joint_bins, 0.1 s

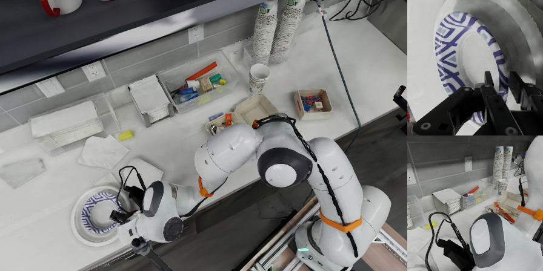R joints 5 48 42 -104 -122 152 15, 538 526 35, 62 38 -69, -59 -35 -73, 26. Camera 173 421 1119, 34 -30 -89, -65 -76 1

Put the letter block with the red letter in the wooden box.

125 120 131 121 130 129 130 75
